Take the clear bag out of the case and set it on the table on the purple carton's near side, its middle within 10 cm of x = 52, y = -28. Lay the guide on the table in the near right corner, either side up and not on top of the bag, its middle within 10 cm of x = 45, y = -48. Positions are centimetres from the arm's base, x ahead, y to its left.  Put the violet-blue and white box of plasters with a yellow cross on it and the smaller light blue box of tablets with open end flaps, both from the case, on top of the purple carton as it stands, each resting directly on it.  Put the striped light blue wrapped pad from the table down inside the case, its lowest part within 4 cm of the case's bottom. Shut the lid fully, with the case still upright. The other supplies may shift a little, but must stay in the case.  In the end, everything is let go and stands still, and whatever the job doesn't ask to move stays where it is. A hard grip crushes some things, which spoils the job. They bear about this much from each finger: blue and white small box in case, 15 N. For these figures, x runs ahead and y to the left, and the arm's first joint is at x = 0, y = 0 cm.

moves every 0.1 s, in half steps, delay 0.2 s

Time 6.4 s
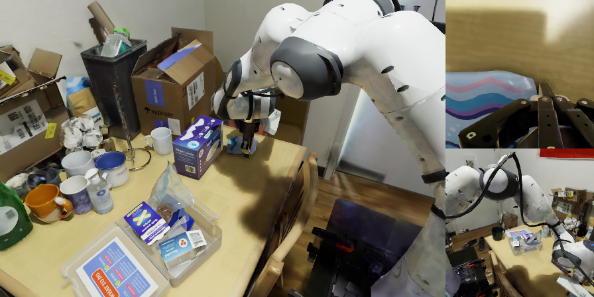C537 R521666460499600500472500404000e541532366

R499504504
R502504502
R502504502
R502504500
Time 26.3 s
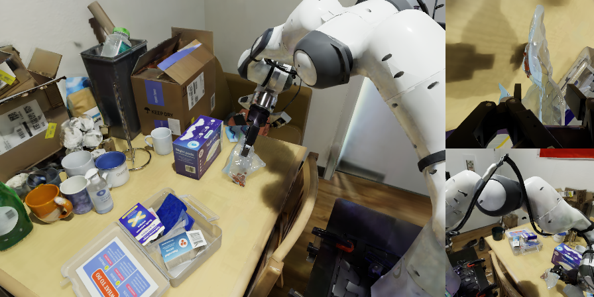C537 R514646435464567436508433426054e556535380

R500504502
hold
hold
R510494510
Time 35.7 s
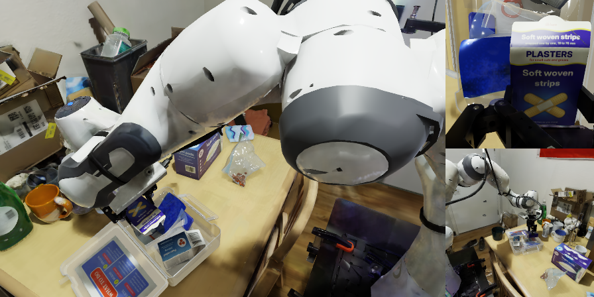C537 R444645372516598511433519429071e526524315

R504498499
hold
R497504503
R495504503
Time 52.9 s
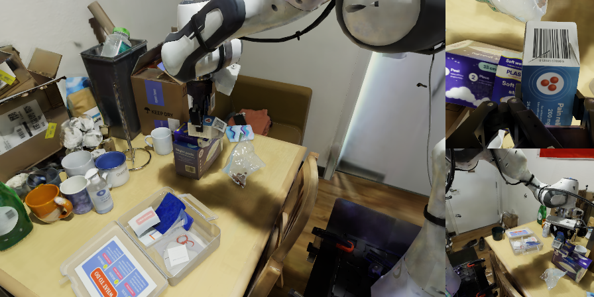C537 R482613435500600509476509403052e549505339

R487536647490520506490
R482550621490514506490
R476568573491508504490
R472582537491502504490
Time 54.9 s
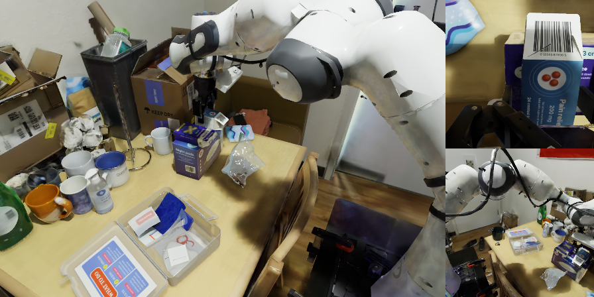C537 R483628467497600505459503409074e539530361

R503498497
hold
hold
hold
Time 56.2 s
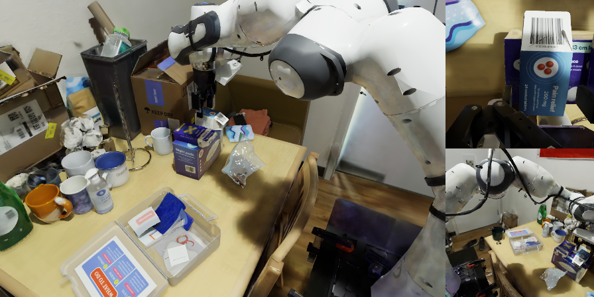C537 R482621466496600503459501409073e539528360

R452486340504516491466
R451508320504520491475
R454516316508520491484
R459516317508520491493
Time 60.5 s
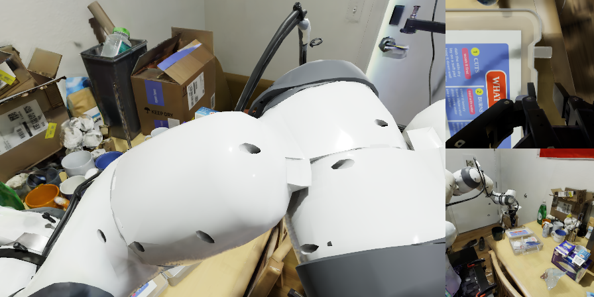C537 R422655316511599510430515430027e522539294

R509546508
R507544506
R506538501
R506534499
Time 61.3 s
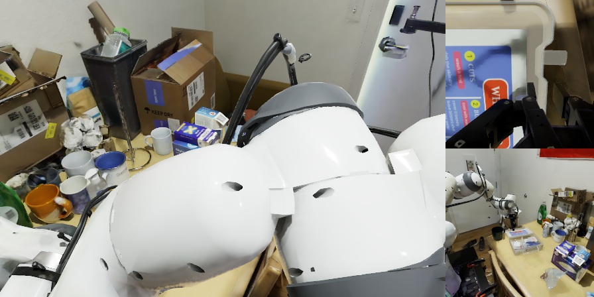C537 R423665318511599513430517431027e520544293

R503504495494498501473
R503504495494498501473
R503504497494498501476
R504502499496498499485
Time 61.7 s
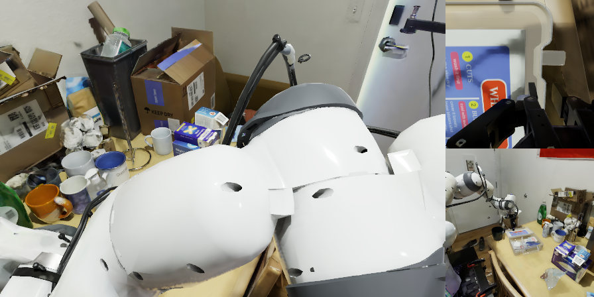C537 R423665318510599513430516431020e520544293

R506502499496498499494
R507502497
R507502497
R507502497
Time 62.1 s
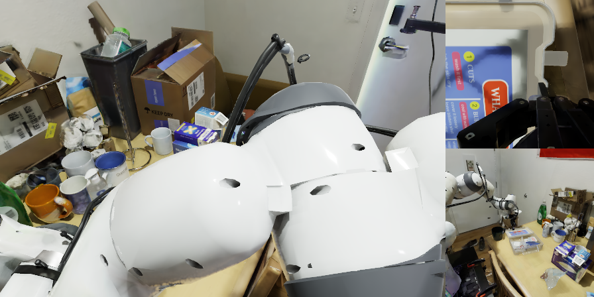C537 R423666318510599512430515430003e520544294

R507502497
R507502497
R507502497
R507502497
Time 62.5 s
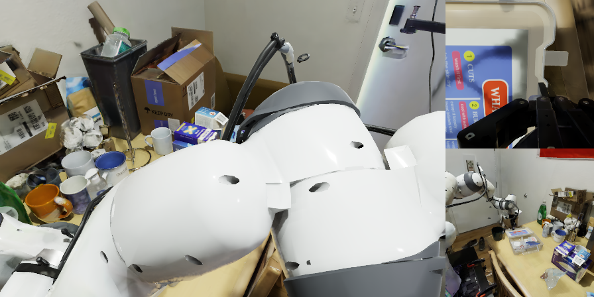C537 R423666318510599511430515430003e520544294

R507502497
R507502497
R505502497
R505502497
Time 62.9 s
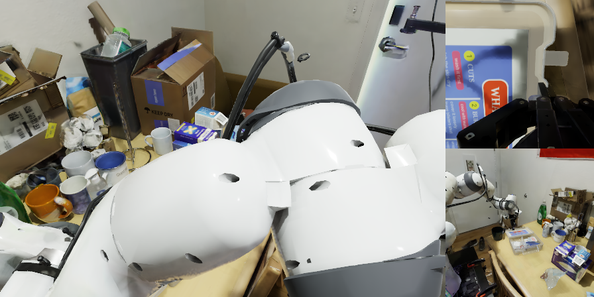C537 R423666318510599511431515430003e520543294

R505502497
R505502497
R504502499
R504502499
R502502498
R502502498
R502502498
R502502498
R502502498
R498496500498502502497
R494492501495502505497
R492476500487502512497
R488460499479500520497
R486434499469500530497
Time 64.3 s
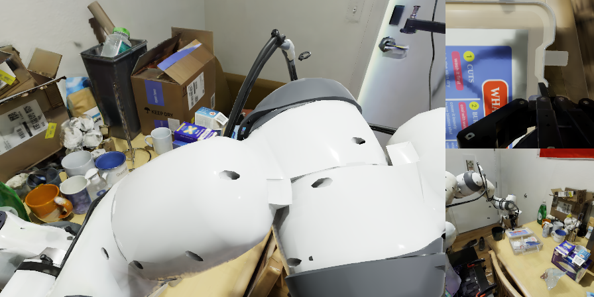C537 R423666318509599509430513429003e521542295

R485412501463500537497
R489396504458500544496
R496386507455500548496
R507382516453500549496
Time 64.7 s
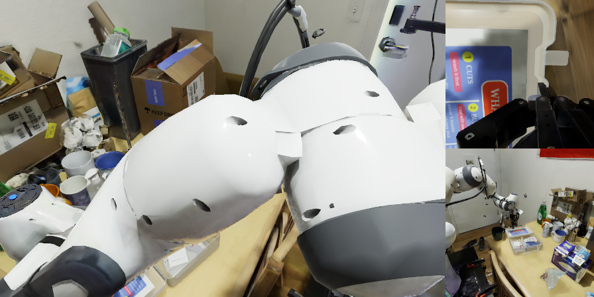C537 R422661317499600498430498429004e523535297

R516382522455500550496
R524384530455500548496
R529390535455500546496
R536396542457500546496
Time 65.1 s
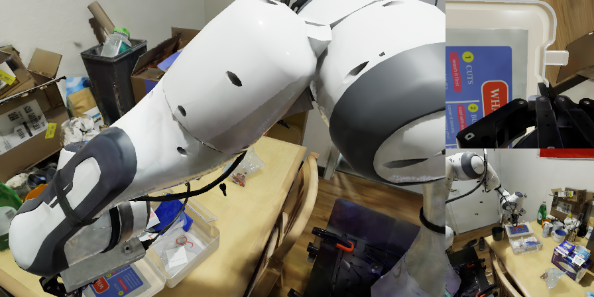C537 R422646318472592471435460436004e531518311

R540400550457500546496
R546406555455498548496
R546412561455498548496
R549418568455500548496
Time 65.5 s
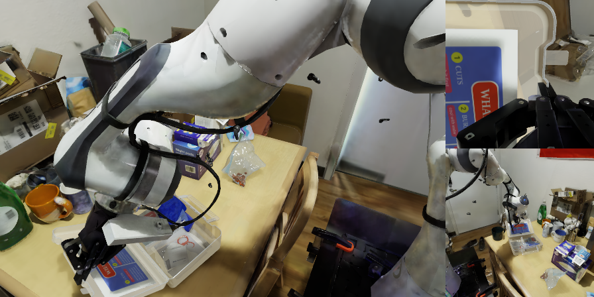C537 R426632321453574452447432449004e540509323

R550426572455500548496
R553436575455502548496
R555444579455502548496
R558454582455502548496
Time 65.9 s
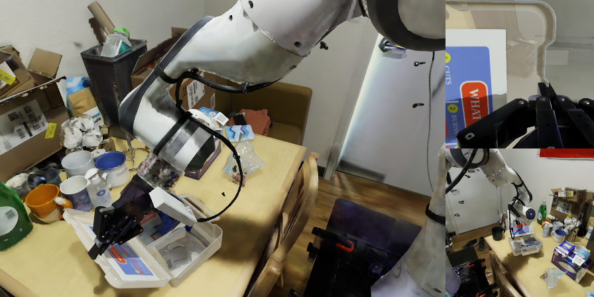C537 R434621328439547436467412467004e547505333

R557462586455502548497
R553474585455502546497
R547484586455502546497
R538492580461500539497
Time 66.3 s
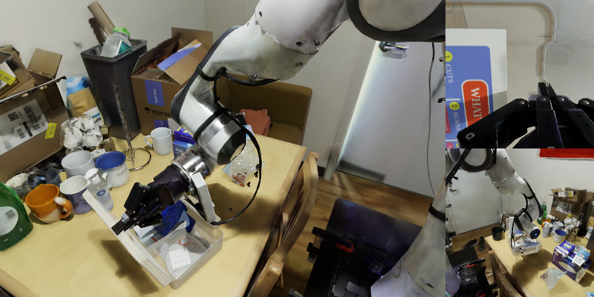C537 R445614337431516430489401490003e549507343

R529498574468500534497
R513500564476498526498
R505502552484498519498
R495502542491496512498
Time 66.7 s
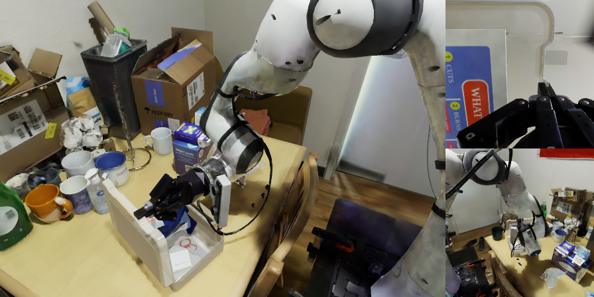C537 R453612344429488431507401509003e546515355

R490502535496496507497
R489502530499496504497
R489502530
R490502528
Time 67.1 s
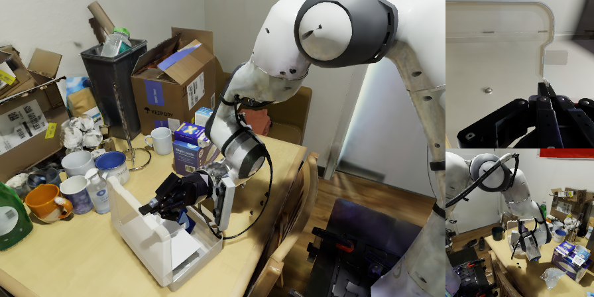C537 R454613346429481432513402514003e545520358

R490502528
R492502529
R495502523
R498502518
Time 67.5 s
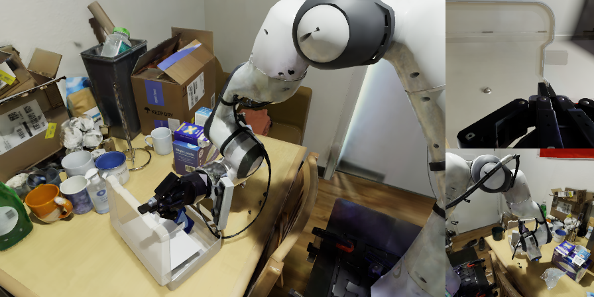C537 R453613347430480432514402514003e544521359

R502502509
R503502503
R504502499
R503502497
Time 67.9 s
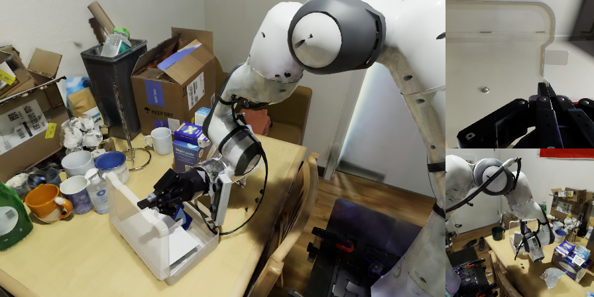C537 R452613350431479431515402515003e544522360

R503502497
R503502497
R503502497
R503502497
R503502497
R503500497
R503500497
R499500494503500497497
R498500491505500495497
R489500483510500490497
R483500476513500486497
R483500476516500485497
R485500476513500486497
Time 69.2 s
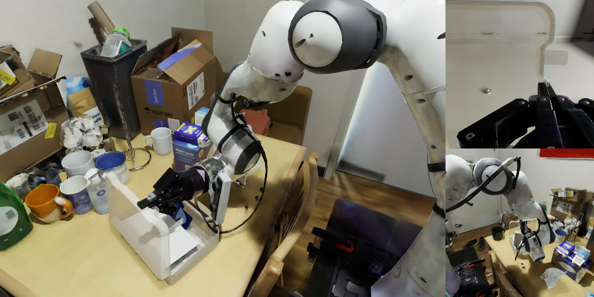C537 R452613350431481430513402514003e544522360

R490500481510502490497
R495500487506502493497
R500500492505502497524
R501500494502502498524
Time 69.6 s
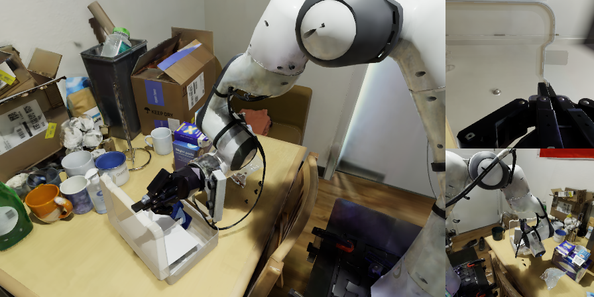C537 R450612348431488429508401509003e545518356

R501500494502502498523
R499496494502502500513
R497492493502502500505
R497490495
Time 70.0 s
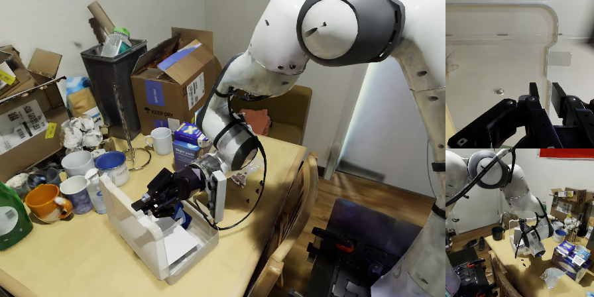C537 R450614348430490429506400508025e545518356

R496490499
R496494501
R497496503
R497500503
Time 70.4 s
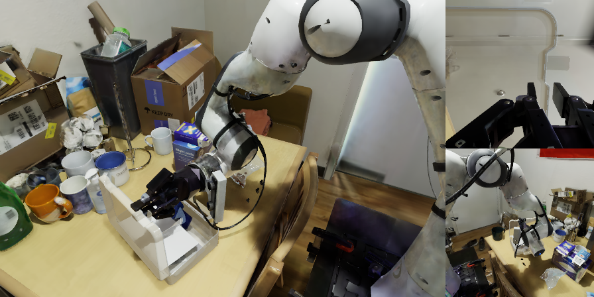C537 R450613347431491428506400507027e545517355

R497502503
hold
hold
R508504510500500502540
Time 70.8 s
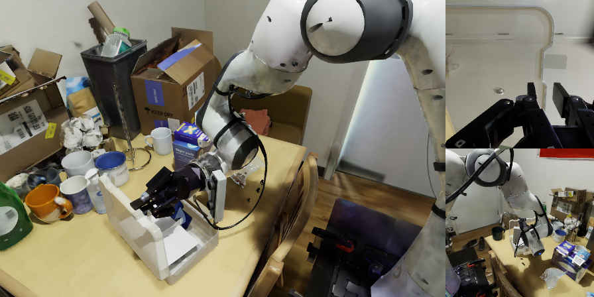C537 R450612347430491429506400507027e545516355

R518506520500500502540
R541510539502500498540
R562512556505500497536
R576518557518500481527
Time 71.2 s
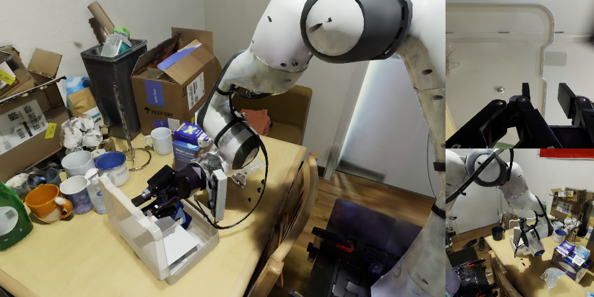C537 R451613349429491430506400507042e546516355

R581520552529502467518
R577522541543504452510
R572516528549504443500
R566516516552504438500
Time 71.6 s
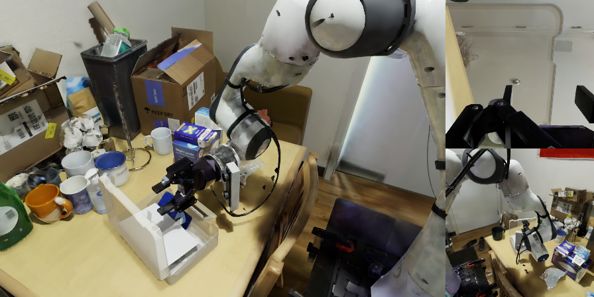C537 R460619359426506432496400496073e549513354

R565518510555504436500
R557534502555502434500
R551550499555498436500
R537570490554494438500
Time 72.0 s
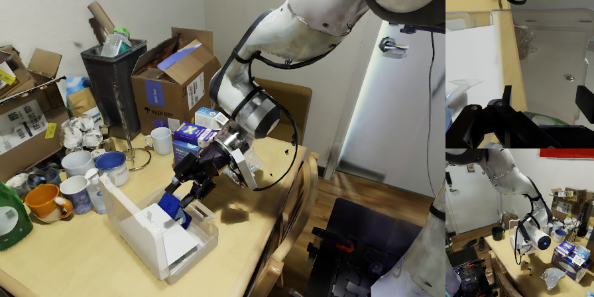C537 R468624364432546443465411470074e558501343

R523586487552488440500
R511586486546488447500
R503582488541488454500
R499566496530490466500
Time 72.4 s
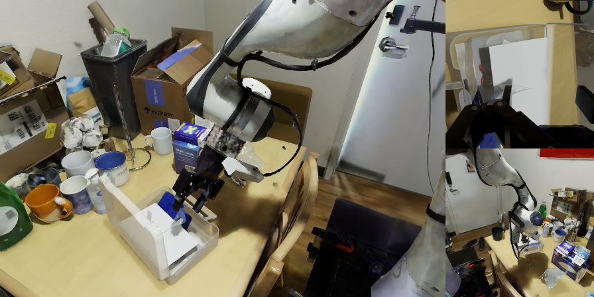C537 R474634362453578459442438447074e561496333

R497556503522492474500
R496538509512496482500
R493524515506498489500
R488512516503498495500
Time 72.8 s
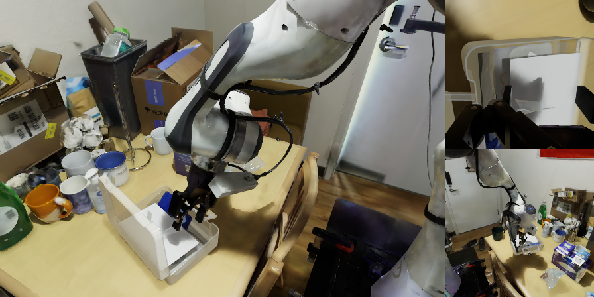C537 R475642359469590470436457436074e557498329

R486508515
R487508514
R487508514
R487508512
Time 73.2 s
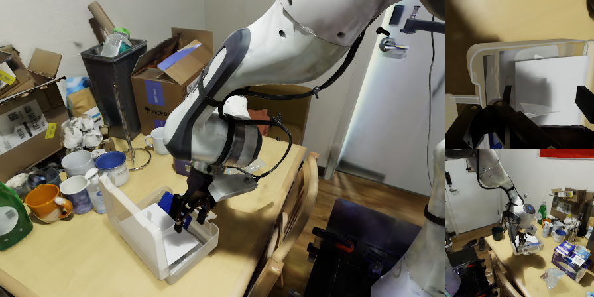C537 R476644359471591472435459436074e555498329

R490506510
R495506505
hold
hold
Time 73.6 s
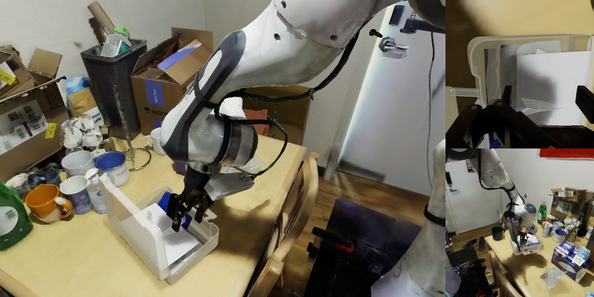C537 R474645361472592473435461435074e554499329

R501496494
R502494492
R501494494
R501494494
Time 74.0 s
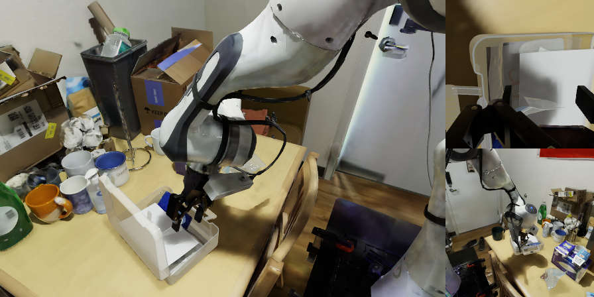C537 R474645362472592473435461435074e553500330

R501494496
R500494498
R500494498
R500494498
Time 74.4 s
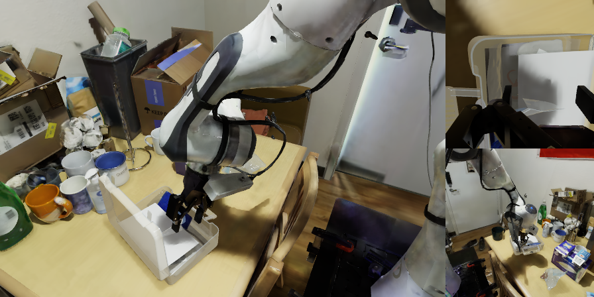C537 R474645361472592472435461435074e553500330

R502496498
hold
hold
R504500499
R504502499
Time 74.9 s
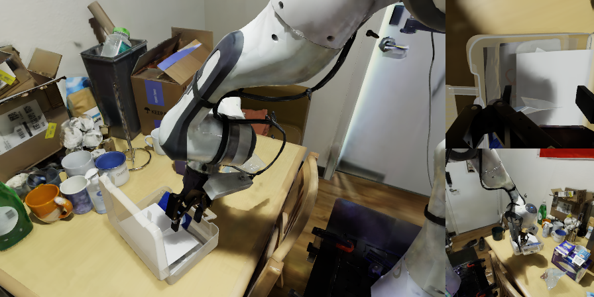C537 R473645361472592472435460435074e553500330

R501512494
R498522491
R492536488
R488548487
R486556491
R480560496
R477558503
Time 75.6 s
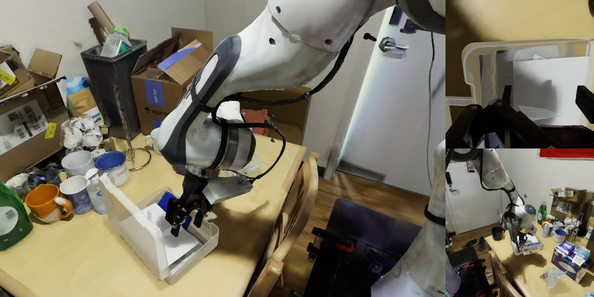C537 R474647358473592470435460435074e552500330

R474556507505500503500
R474552509505500503500
R474550509505500503500
R477540511505500503500
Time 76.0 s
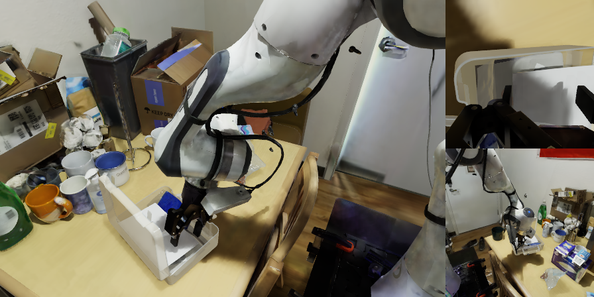C537 R473653355474592470434460436074e548503330

R481530514505500503500
R478522509505500507500
R474516507502500509500
R471512500497500512500
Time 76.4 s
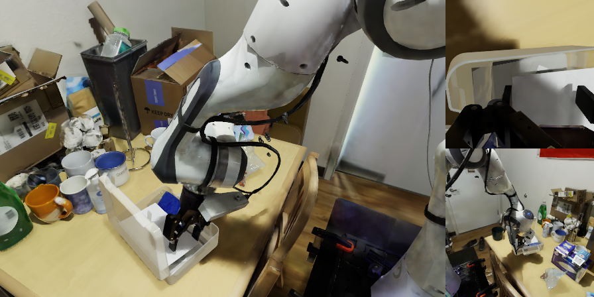C537 R472656355474592470434460436074e545505331

R470512498495500513500
R474506498490500518500
R479498502483500523500
R482492506478500526500
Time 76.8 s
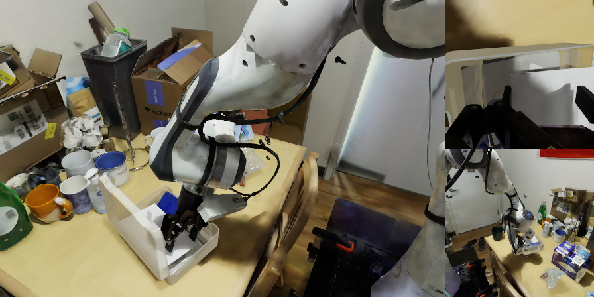C537 R469655353470590468436456437074e545506332

R486484509477500530500
R486476509475500531500
R486472507474500533500
R485466505474500535500
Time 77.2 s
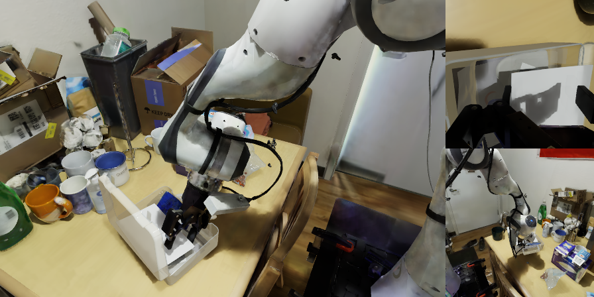C537 R469653353461582458441442444074e547506336

R485464505474500535500
R485460503474502535500
R485460503474502535500
R485466503479502530500
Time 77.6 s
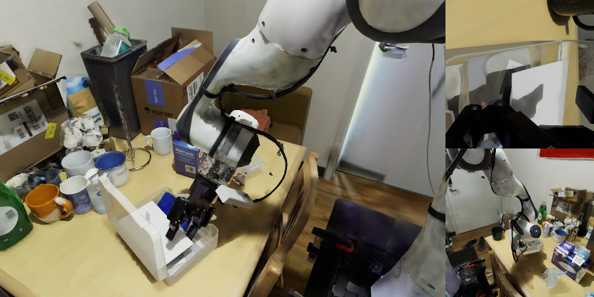C537 R469647353450567446451426454074e549506341

R487476503484504527500
R487492503490504518500
R487504503496504511500
R489514502501502506460
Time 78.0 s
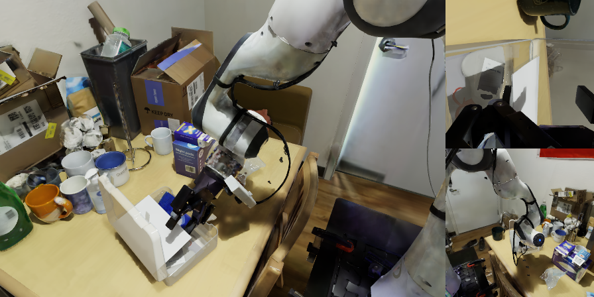C537 R468640353442553438462415464074e552506345

R489516504503502505460
R489518504503502505460
R489518506503504505460
R490518506503502505460
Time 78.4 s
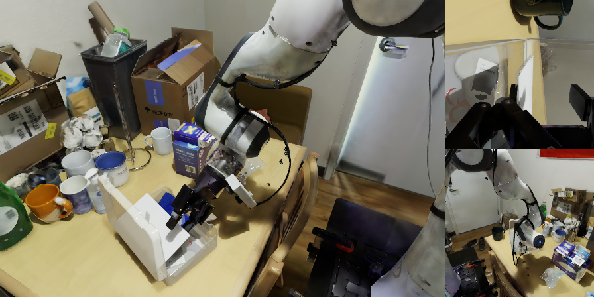C537 R468639353441550437463414465057e552506346

R493516505502502502460
R495510505502500500466
R495504505502500500475
R495500503500500500484
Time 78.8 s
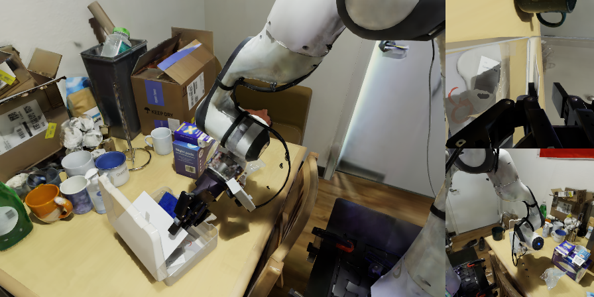C537 R468641353439549438465413465021e551507347

R498498502500500498493
hold
hold
hold
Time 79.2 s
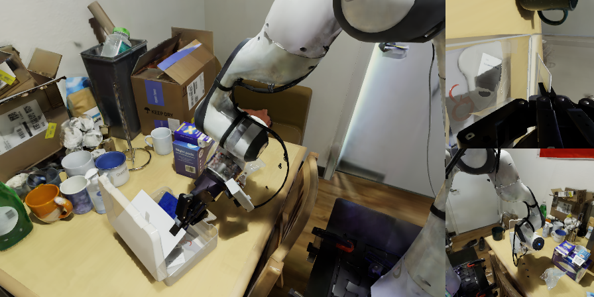C537 R467641354439549438465413465003e550508347

hold
hold
hold
hold
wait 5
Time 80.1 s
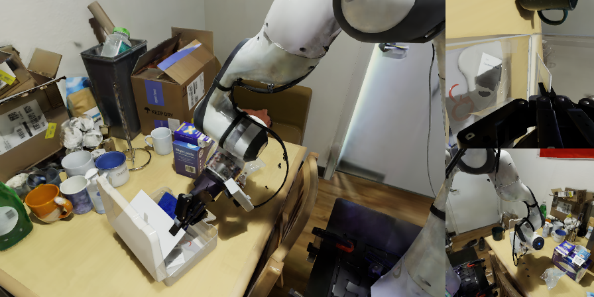C537 R467641354439550438465413465003e550508347

R509486506
R515472514
R531440527
R543414538
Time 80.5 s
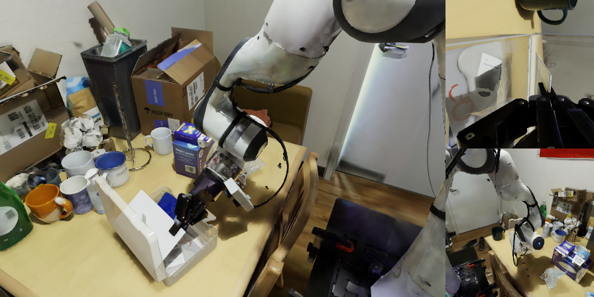C537 R467641354439550439464413465003e551507347

R554390542
R563378540
R560392527497500505497
R553412518497500505497
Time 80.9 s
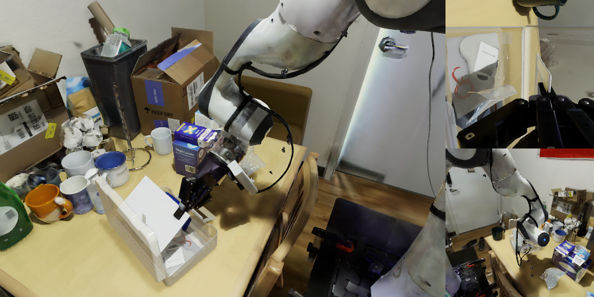C537 R470632361440552440462415464003e556503345

R539444500495498505497
R529470490495498503497
R521486486495496503497
R517494485495496503497
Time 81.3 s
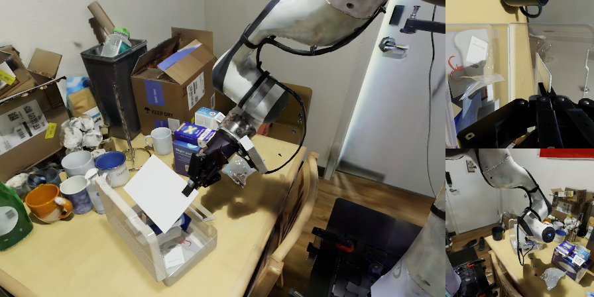C537 R475620366438552441463414464003e565497341

R515494489495496503497
R514492491
R511494494
R509494498
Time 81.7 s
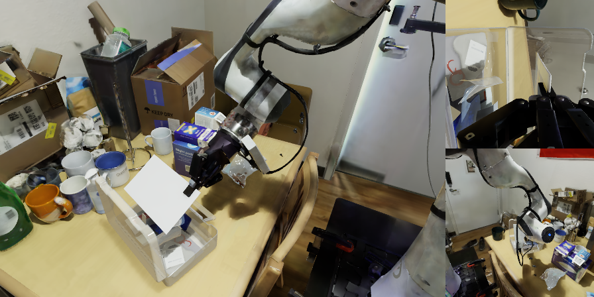C537 R476619365439551439463414465003e566497341

R505496497
R501496496
R499498496
hold
